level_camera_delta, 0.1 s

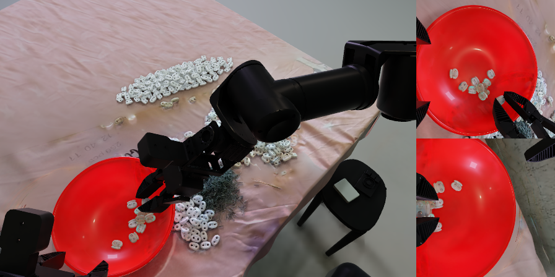R -137 630 242, -69 70 -19, -27 0 96, 21. L -224 587 111, 11 87 49, 98 -1 -20, 70. Camera 722, -1 85 53, 100 1 0

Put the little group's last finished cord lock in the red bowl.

R495515498500500499494 L500500500500500500501
